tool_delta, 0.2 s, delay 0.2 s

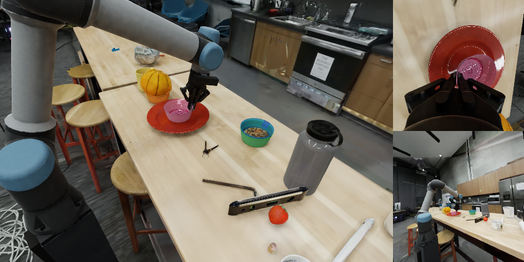R -20 471 781, -23 97 -7, -92 -24 -32, 3. Camera 522, 0 61 79, 100 0 0

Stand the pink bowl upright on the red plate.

R500500506500501500519
